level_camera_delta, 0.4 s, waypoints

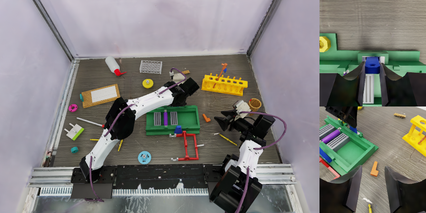R 255 809 411, -63 17 75, 76 -1 65, 41. L 58 872 527, -2 80 60, 100 1 3, 24. Camera 950, -3 87 50, 100 3 0

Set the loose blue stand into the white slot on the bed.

R500500500500500500501 L520485500502501490486
